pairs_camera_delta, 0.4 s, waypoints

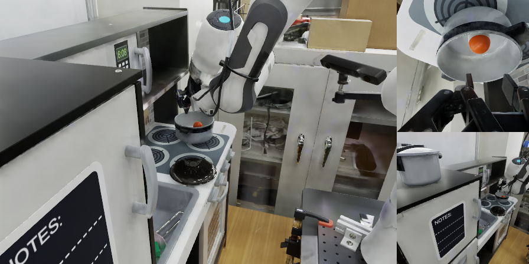R -14 -70 921, -19 47 86, -94 15 -29, 42. Camera 464, 0 -89 -46

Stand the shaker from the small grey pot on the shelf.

position x=+7 y=+4 z=+9 rotation rx=+1.0 ry=+2.8 rz=-0.8 grip=+1
